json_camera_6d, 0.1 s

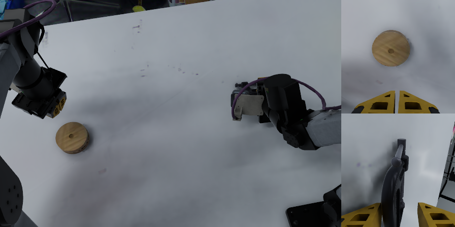R 243 -62 892, -8 -44 89, -8 -89 -45, 31. L -254 -12 738, 8 44 90, 45 -82 36, 0. Camera 806, 0 -44 -90
{"right": {"position": [0.243, -0.062, 0.892], "rotation": [-0.994, 0.106, -0.039, -0.077, -0.890, -0.449], "gripper": 0.031}, "left": {"position": [-0.254, -0.012, 0.738], "rotation": [-0.891, -0.374, 0.259, 0.448, -0.818, 0.360], "gripper": 0.000}}

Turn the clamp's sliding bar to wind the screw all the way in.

{"right": {"position": [0.252, -0.031, 0.878], "rotation": [-0.996, 0.091, -0.017, -0.075, -0.900, -0.429], "gripper": 0.032}, "left": {"position": [-0.254, -0.012, 0.738], "rotation": [-0.891, -0.373, 0.260, 0.448, -0.818, 0.361], "gripper": 0.000}}
